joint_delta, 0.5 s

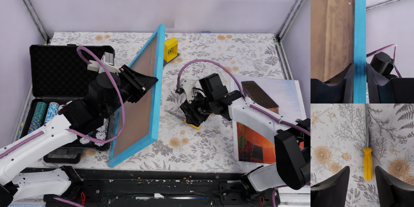R joints 28 82 48 -23 -19 -21, 266 -112 77, 31 54 -79, 83 -56 -5, 43. L joints -47 63 54 -7 -15 -70, 272 30 296, 82 -51 -26, -2 -48 88, 20. Camera -186 -5 929, 51 3 -86, 2 -100 -2

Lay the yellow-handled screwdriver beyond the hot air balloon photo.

R501506499478544492501 L500500500500500500480
